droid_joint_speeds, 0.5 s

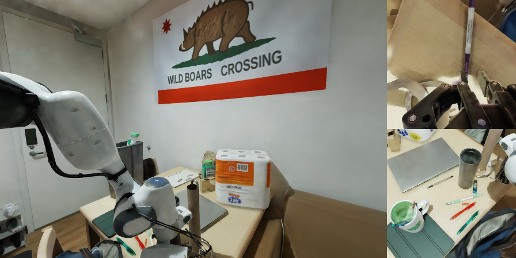R joints -30 34 4 -125 -1 168 -65, 535 -254 26, 16 -4 -99, -58 80 -13, 25. Camera 224 -624 575, 74 66 -11, 67 -75 -2

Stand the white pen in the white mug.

[0.00, 0.03, 0.00, 0.01, 0.00, 0.01, 0.00, 0.72]
